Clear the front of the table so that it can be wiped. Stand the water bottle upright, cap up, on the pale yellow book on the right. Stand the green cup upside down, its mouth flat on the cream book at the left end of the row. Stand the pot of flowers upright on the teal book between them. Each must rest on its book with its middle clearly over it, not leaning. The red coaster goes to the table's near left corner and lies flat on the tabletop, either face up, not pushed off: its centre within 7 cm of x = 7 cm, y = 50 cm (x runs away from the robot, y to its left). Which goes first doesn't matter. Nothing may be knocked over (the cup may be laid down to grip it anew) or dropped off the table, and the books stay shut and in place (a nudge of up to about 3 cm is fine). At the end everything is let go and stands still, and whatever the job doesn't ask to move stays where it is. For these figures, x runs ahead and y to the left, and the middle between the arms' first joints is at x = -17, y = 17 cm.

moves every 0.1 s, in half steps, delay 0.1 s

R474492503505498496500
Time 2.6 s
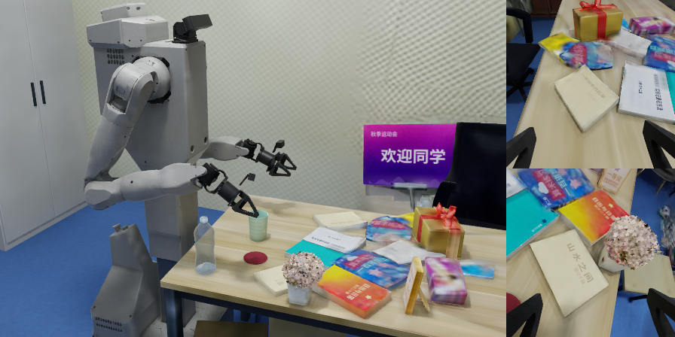C520 R501681626577558475497463407089e359678673 L540684741587536467464500407089e389673792

R447488507511496494500 L497502497
R424488509512496491500 L497502497
R422496514514494493500e431466562 L499502496
R425496517514494493500e436464564
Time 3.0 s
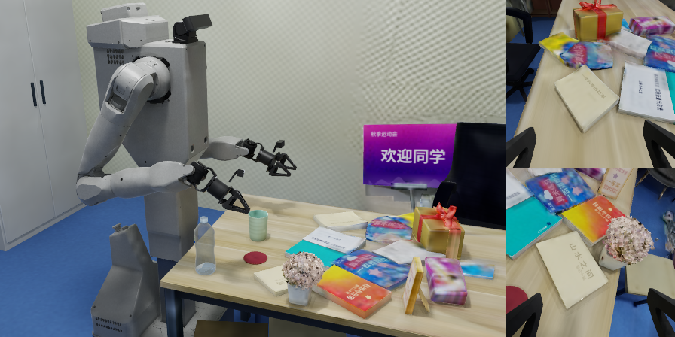C520 R492676626582554480499468405089e350674677 L540684741587536467464500407089e389673792

R426494512514496493500
R422496514516496492500
R421500510514496493500
R419504513514496493500
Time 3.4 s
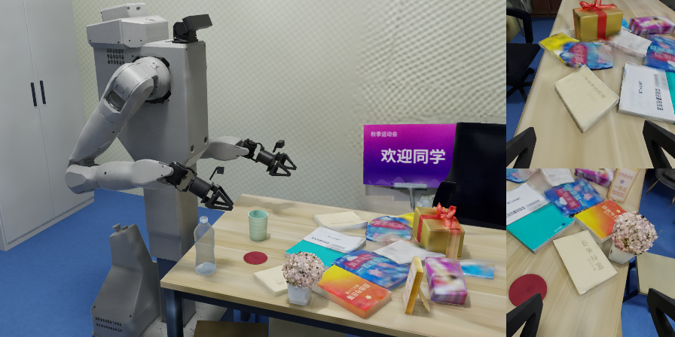C520 R478673628586550489501477403089e338667687 L540684741587536467464500407089e389673792

R420506515516496492500
R421508512514496493500
R421512512514496493500e443440542
R421510510514496493500
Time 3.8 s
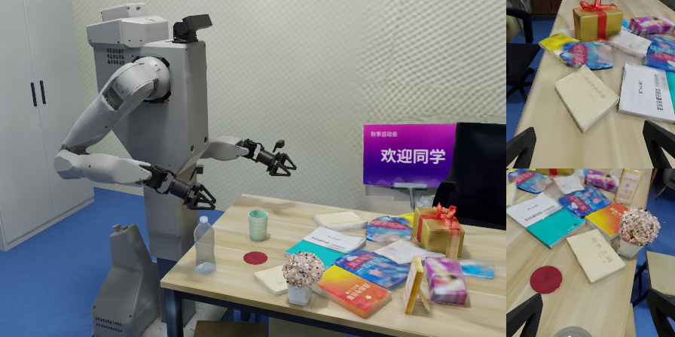C520 R463672630590544497504486401089e327657695 L540684741587536467464500407089e389673792

R424512509514496493500
R449514506509498497500
R457516505508500499500
R461512504509498497500e498482535
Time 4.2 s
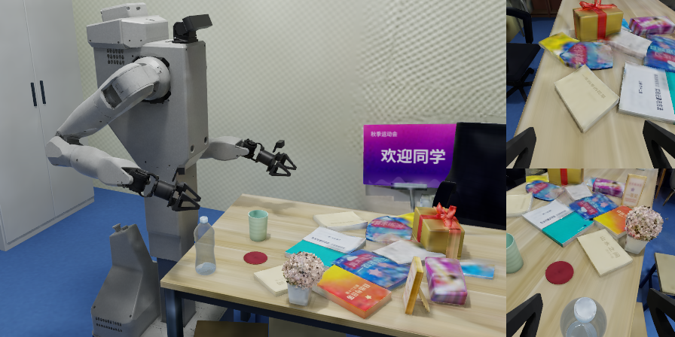C520 R451672631592539503507492401089e319648701 L540684741587536467464500407089e389673792

R462510506509498495500e503484537
R466514500508502497500
R473512501506502498500
R477510502
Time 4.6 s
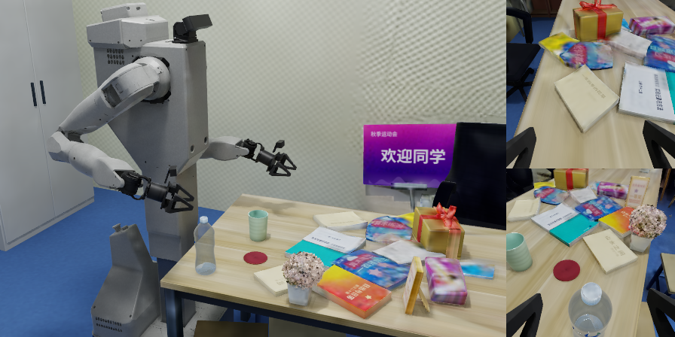C520 R446672632593536506508496400089e319645706 L540684741587536467464500407089e389673792

R478510499504500500500
R479510501506500500500e508498523
R479510501e512500526
R483508500506502498500
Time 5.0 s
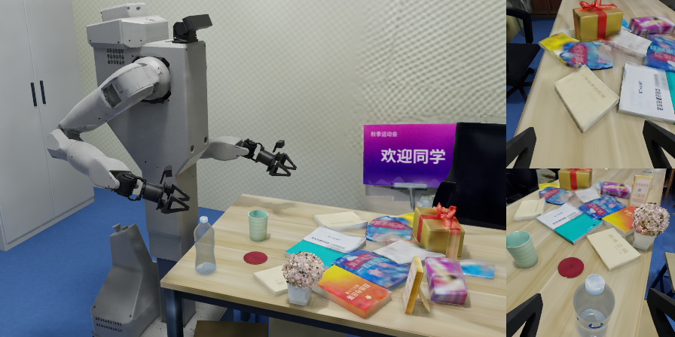C520 R442672632593535508510498400089e318643707 L540684741587536467464500407089e389673792

R489508500
R493508498
R496508500
R497508499
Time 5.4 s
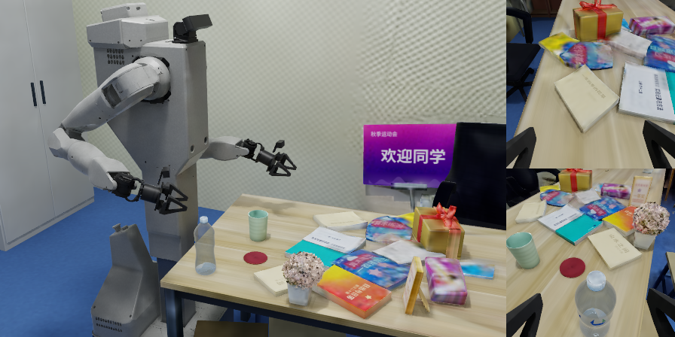C520 R441672632594534509510499400089e319643710 L540684741587536467464500407089e389673792

R497508499
R497508499
R497506499
hold
hold
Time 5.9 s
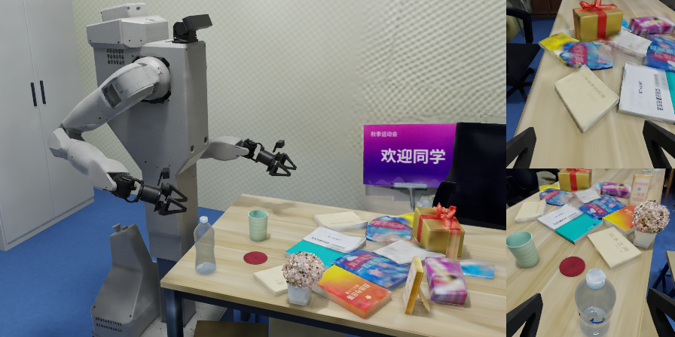C520 R440673632594534509509500400089e320644709 L540684741587536467464500407089e389673792

hold
R511528500
R523554500
R532572499
R537566495
R537564495
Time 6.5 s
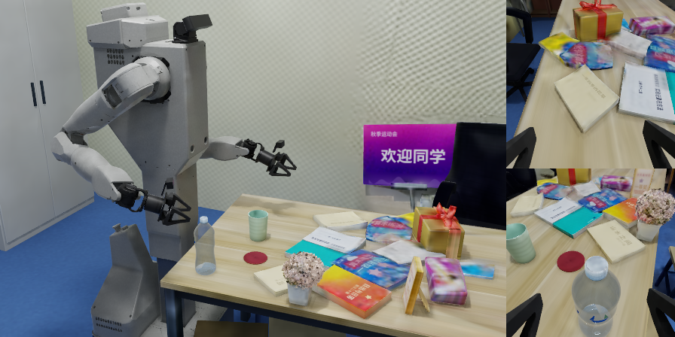C520 R444684632593535509509500400089e322647708 L540684741587536467464500407089e389673792

R524540495
R525538497
R532548499e509520471
R525542497e500514470
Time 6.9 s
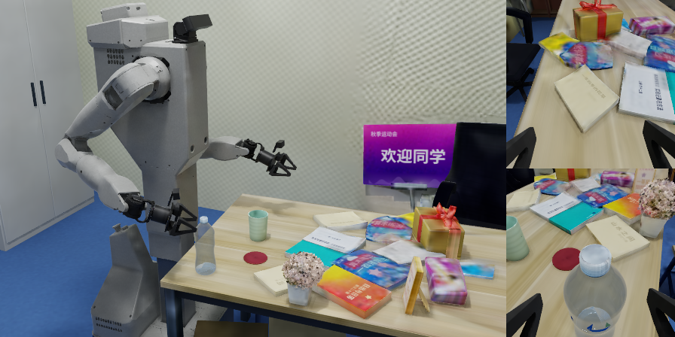C520 R449694632594534508508500400089e326652706 L540684741587536467464500407089e389673792

R523534500
R525534497
R527536499
R526528501e506514475
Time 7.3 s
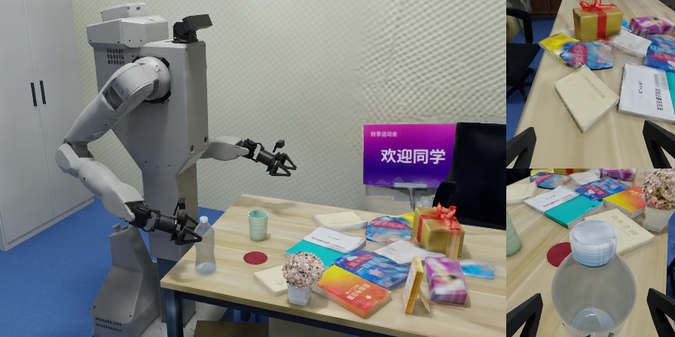C520 R453702632593535508509500400089e327655702 L540684741587536467464500407089e389673792

R516510496497500499495e496504478
R505502496497498499495
R501500497500500500490
R500500500500500500490
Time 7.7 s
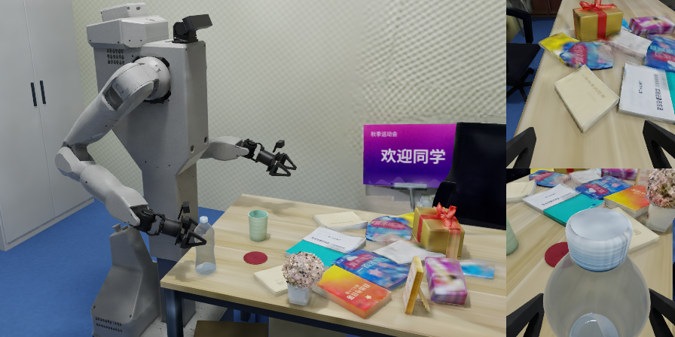C520 R456705633594534508509499400083e328656699 L540684741587536467464500407089e389673792

R502498499500500500490
R502498499500500500490
R502498499500500500490
R502498499500500500490
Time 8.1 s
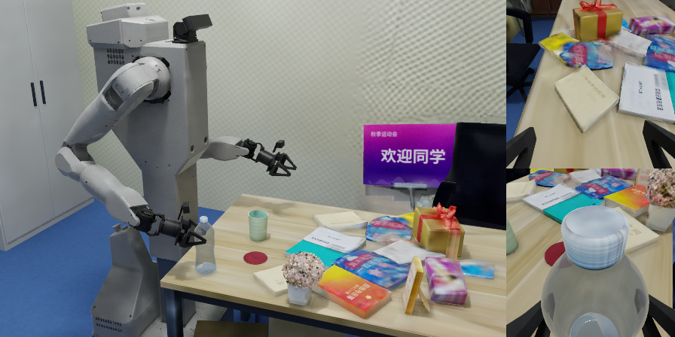C520 R456705633594534508509499400067e328656699 L540684741587536467464500407089e389673792

R500498500500500500490
R500498500500500500490
R500500500500500500495
R500500500500500500495
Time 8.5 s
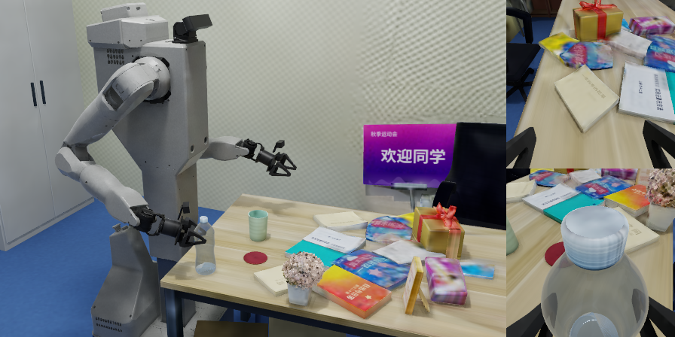C520 R456705633594534509509499400064e328656699 L540684741587536467464500407089e389673792

R504482500500500500495
R508462499500500500505
R513436501
R516420503
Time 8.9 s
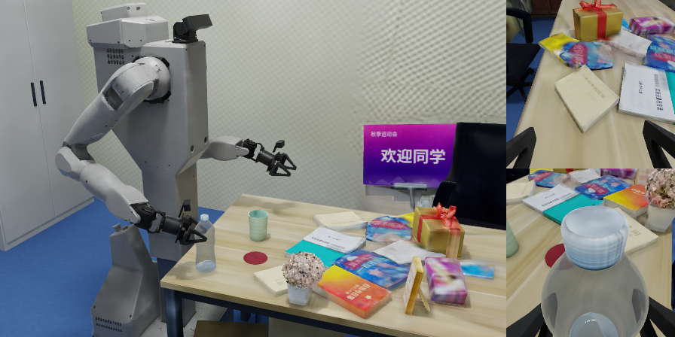C520 R457701632593535508509500400064e328656699 L540684741587536467464500407089e389673792

R510446503e486490490
R501480502e486492490
R496504500
R496506501
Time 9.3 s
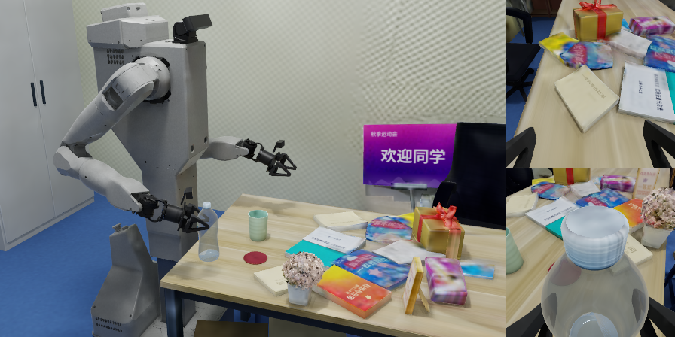C520 R459691632594534508509499400064e327656698 L540684741587536467464500407089e389673792

hold
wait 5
R528498496
R558498489500502500500
R579494484
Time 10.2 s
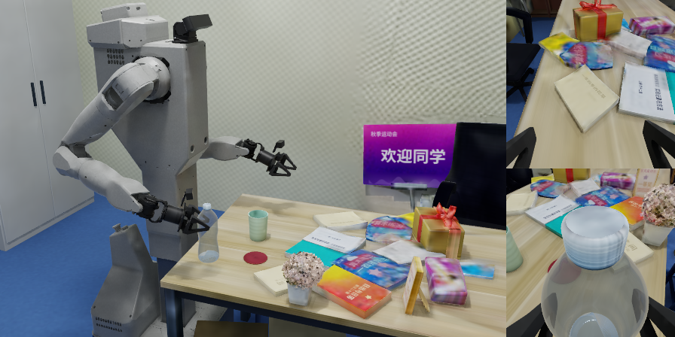C520 R460693632593535508509500400064e328657697 L540684741587536467464500407089e389673792

R585486482499504496500
R583488482
R552492490e525524463
R553492487e523524458
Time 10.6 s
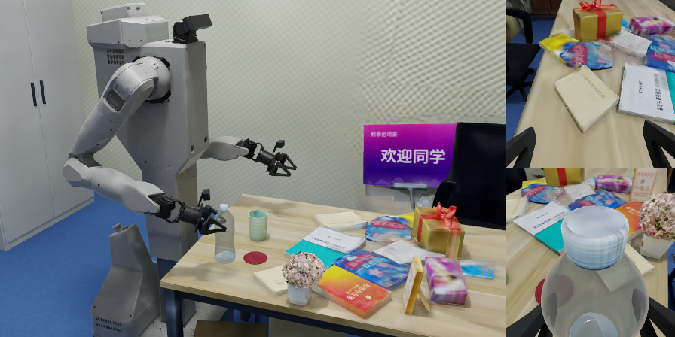C520 R475692630594534506506500400064e338665692 L540684741587536467464500407089e389673792

R559498487498500501500
R576496481
R560486489
R556486490499502496500
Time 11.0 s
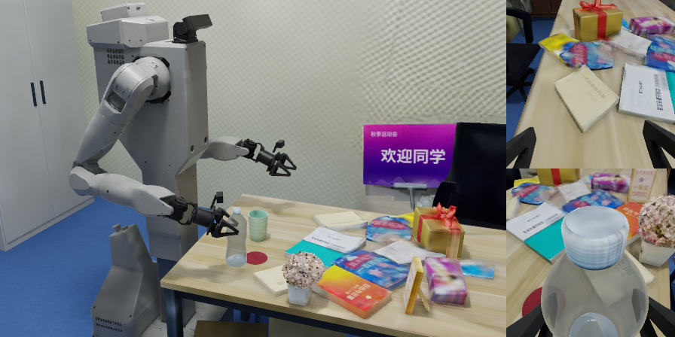C520 R486693627593535505505500400064e345671685 L540684741587536467464500407089e389673792

R561494486e544524469
R577496482499504498500e558530461
R557486487
R554486484
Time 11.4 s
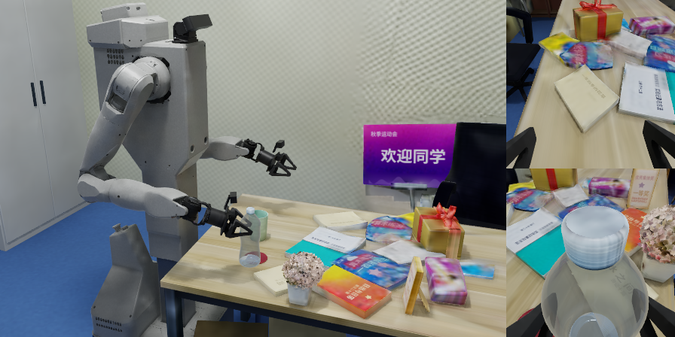C520 R497693626594535504504500400064e353675680 L540684741587536467464500407089e389673792

R564492487500502500500
R579494482
R560484489
R556484486499502496500
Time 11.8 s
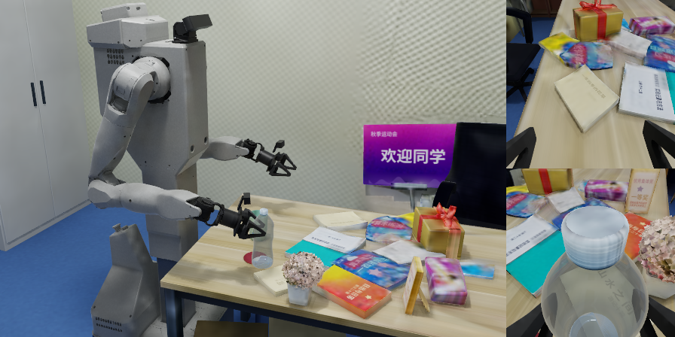C520 R509692623594535503503501400064e363679676 L540684741587536467464500407089e389673792

R561494486
R575498483498504501500
R558488489
R548494491
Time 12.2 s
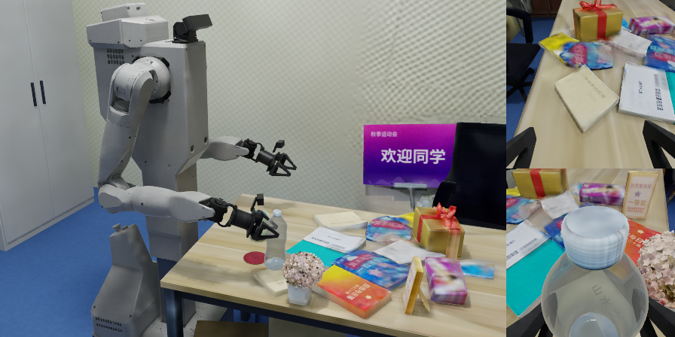C520 R519692621593536501501500400064e373682673 L540684741587536467464500407089e389673792

R544510492
R541522491
R532516495499502498500
R521512499
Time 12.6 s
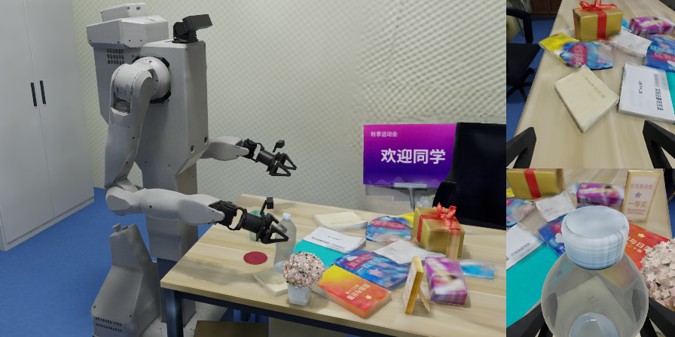C520 R526696619593536500500500400064e380683671 L540684741587536467464500407089e389673792

R513516500e504500492
R508516499e502500489
R506508498
R505504496
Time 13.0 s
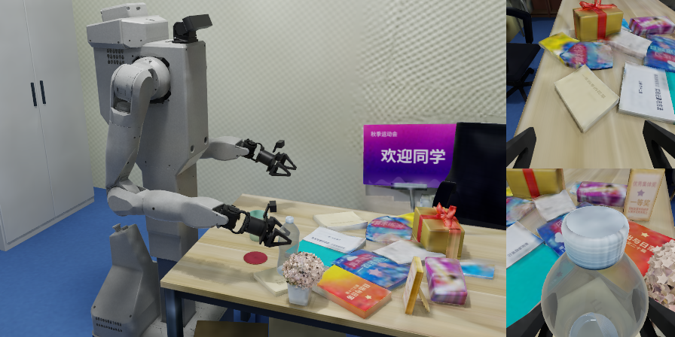C520 R528700620593536500500500400064e381683671 L540684741587536467464500407089e389673792

R505504496
R505506496
R505510496
R506504498
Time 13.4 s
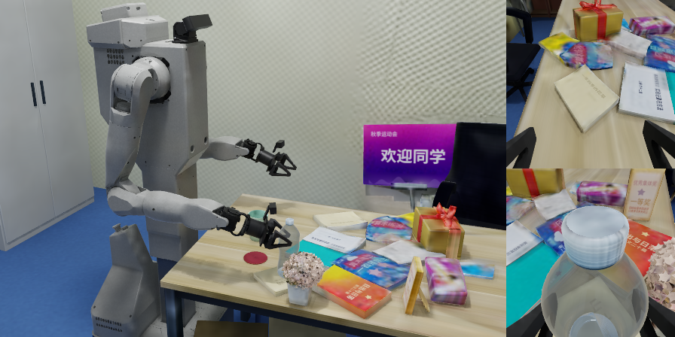C520 R529701620594534500500499400064e381683671 L540684741587536467464500407089e389673792

R503504497
hold
hold
hold
R502502499500500500527
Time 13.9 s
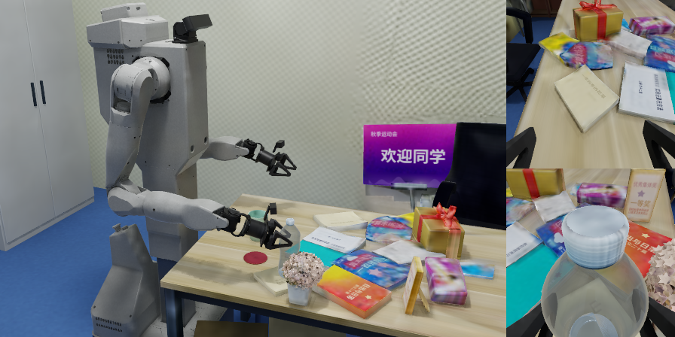C520 R529701620594534500500499400064e382683671 L540684741587536467464500407089e389673792

R502502499500500500527
R500500500500500500517
hold
hold
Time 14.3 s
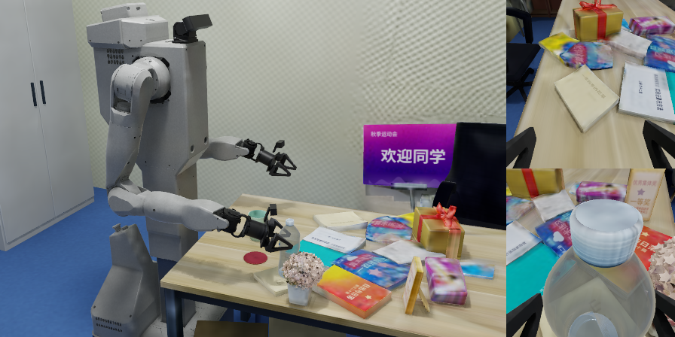C520 R529701620594534500500499400089e382683670 L540684741587536467464500407089e389673792

hold
hold
R472500500
R442500500
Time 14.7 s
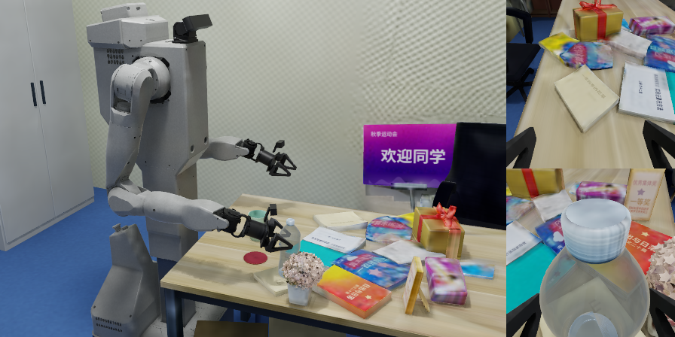C520 R529701619594534500500499400089e381683671 L540684741587536467464500407089e389673792

R419504506
R413512513501496504500
R417510518501494504500
R430498530499488503500
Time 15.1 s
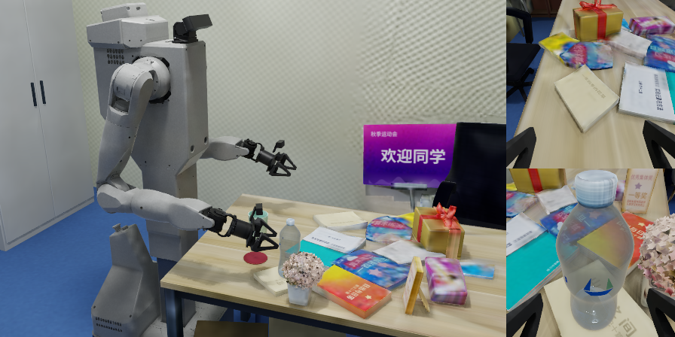C520 R516701621594535501501499400089e370681673 L540684741587536467464500407089e389673792

R438494546498482505500
R444496550496480506500
R453496558496476508500
R458496565497474510500
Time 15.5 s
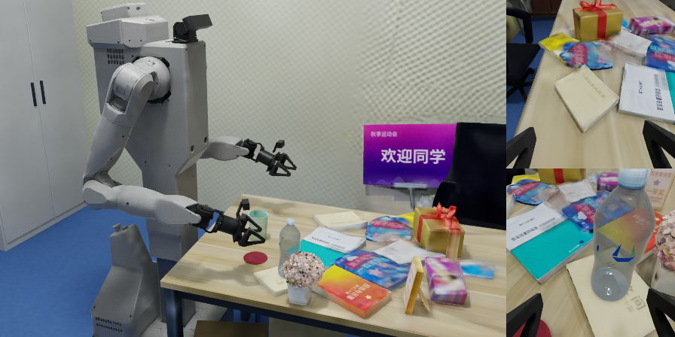C520 R504700628592537511513498401089e358677671 L540684741587536467464500407089e389673792

R466494557496476508500
R468494557496476506500
R463496563495474508500
R466496557496476508500
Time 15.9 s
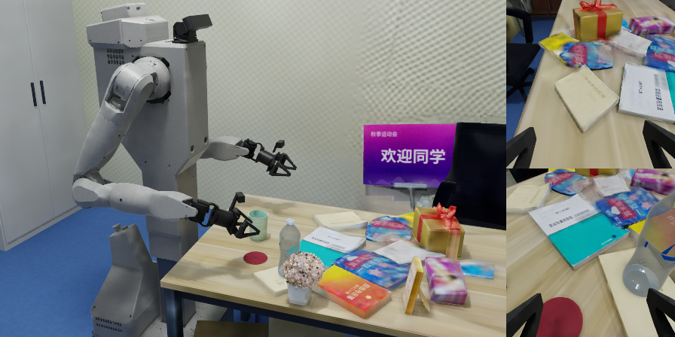C520 R498698641587542526530496405089e350674666 L540684741587536467464500407089e389673792

R465494556496476508500
R465494560495474508500
R468494559496476508500
R471496560496476508500
